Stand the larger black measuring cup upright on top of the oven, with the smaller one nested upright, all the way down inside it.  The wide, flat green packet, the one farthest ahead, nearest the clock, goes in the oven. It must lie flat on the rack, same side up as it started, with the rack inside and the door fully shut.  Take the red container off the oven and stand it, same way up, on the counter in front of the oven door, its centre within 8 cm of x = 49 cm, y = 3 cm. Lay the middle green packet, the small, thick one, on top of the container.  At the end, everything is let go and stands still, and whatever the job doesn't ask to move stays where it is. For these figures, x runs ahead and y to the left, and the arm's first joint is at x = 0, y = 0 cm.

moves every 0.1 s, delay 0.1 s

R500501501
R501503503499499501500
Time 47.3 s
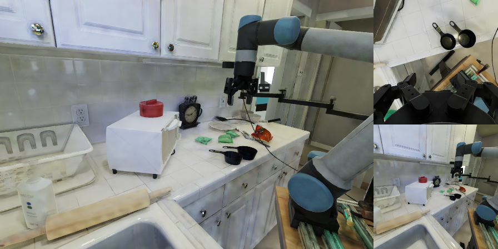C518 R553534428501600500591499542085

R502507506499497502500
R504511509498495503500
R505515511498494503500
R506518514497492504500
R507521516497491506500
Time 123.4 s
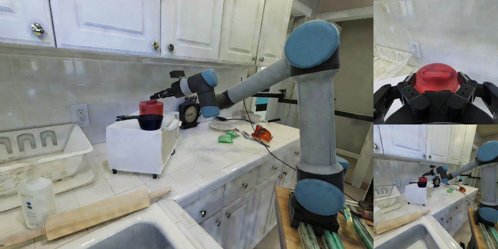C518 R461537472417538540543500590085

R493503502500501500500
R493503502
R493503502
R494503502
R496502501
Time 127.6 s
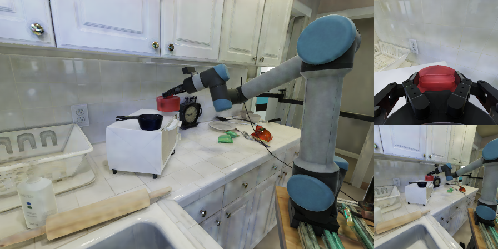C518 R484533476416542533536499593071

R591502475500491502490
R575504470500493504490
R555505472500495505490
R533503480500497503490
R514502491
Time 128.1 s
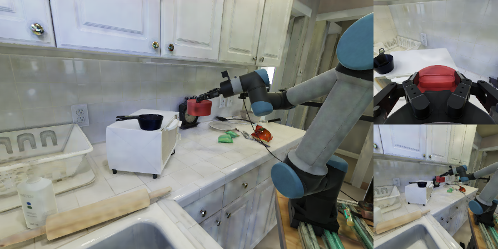C518 R516535464411538524526500597071

R503500498
hold
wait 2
R499505501
R496516501500499500490
R493532500500497500490
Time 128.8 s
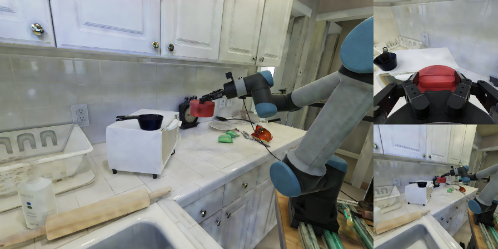C518 R517536464410538524525500597071

R490547496500495500490
R490558490500494500490
R490565483500494500490
R492566476500494500490
R494564470500493500490
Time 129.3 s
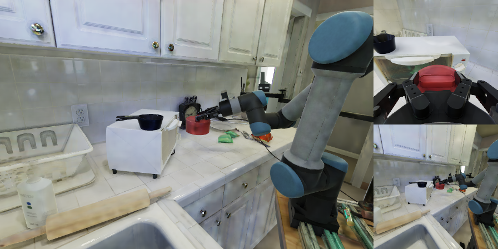C518 R512562459409538516518500598071

R497558465500493500490
R499550463499494500490
R501540465499495500490
R502528472499496500490
R502517481500497500490
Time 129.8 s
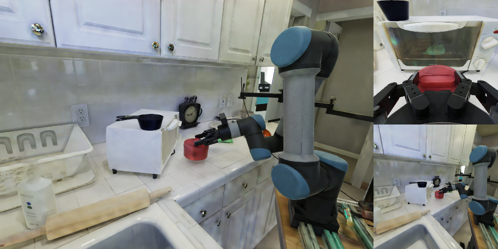C518 R512583444408538508509500600071

R500507491
R500502496
hold
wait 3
R499502500
R499504500
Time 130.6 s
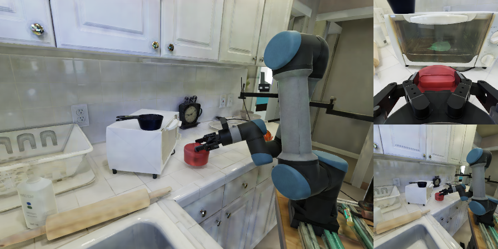C518 R512585442408538507508500600071

R500506500
R500505500
R500505500
R500505500
R500505501
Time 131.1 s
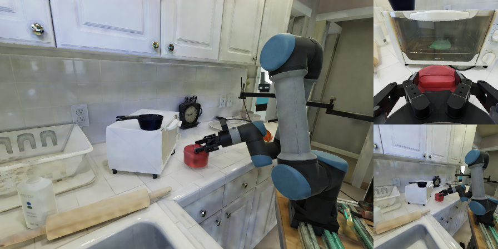C518 R512587442408538507508500600071

R500504500
R500503500
R500503500
R500504501
R500504501
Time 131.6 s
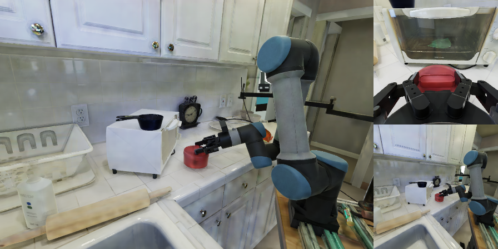C518 R512589442408538507507500600071

R500503500
R500503500
R500503501
R500504501
R500504501
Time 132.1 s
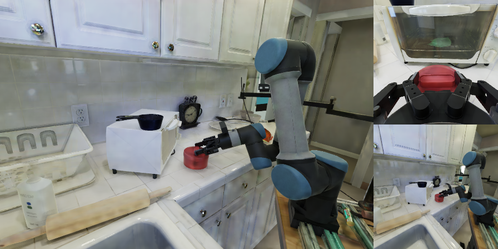C518 R512590442408538507507500600071

R500504501
R500503501
hold
hold
hold
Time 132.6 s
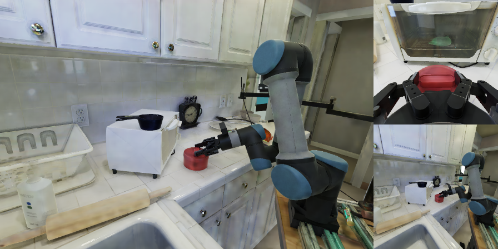C518 R512591442408538507507500600071

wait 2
R500500500500500500514
R500500500500500500514
R500500500500500500514
R500500500500500500508
R500486500
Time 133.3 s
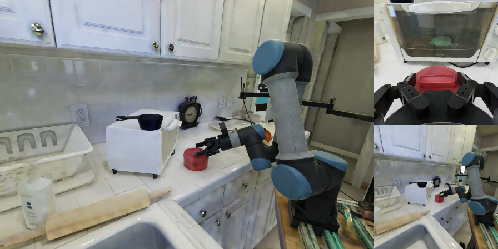C518 R512591442408538507507500600085

R500472500
R500461500
R500461500
R500475500
R500489500
